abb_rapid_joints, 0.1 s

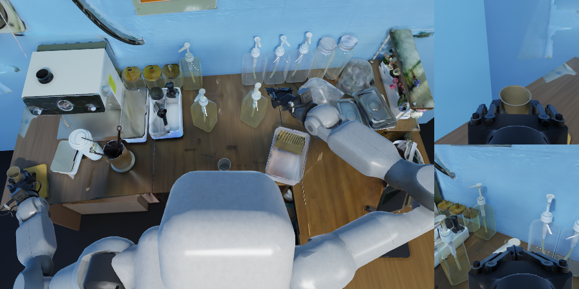R joints 41 24 -92 99 91 -8 0, 651 -194 299, 72 48 -50, 56 -83 0, 0. L joints 76 -40 -43 -58 -61 -3 -12, 382 850 72, 63 68 -36, 74 -68 0, 46. Camera -15 -36 1276, 40 2 -91, 1 -100 -2
T_ROB_R: MoveAbsJ [40.5,24.2,-91.9,99.0,91.4,-8.3,-0.2], vmax, fine, tool0;
T_ROB_R: g_MoveTo 0.0;
T_ROB_L: MoveAbsJ [76.4,-39.8,-43.2,-58.3,-61.3,-2.8,-11.6], vmax, fine, tool0;
T_ROB_L: g_MoveTo 45.9;

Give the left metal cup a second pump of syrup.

T_ROB_L: MoveAbsJ [74.3,-40.4,-41.7,-55.2,-60.5,-3.9,-10.5], vmax, fine, tool0;
T_ROB_L: g_MoveTo 0.0;
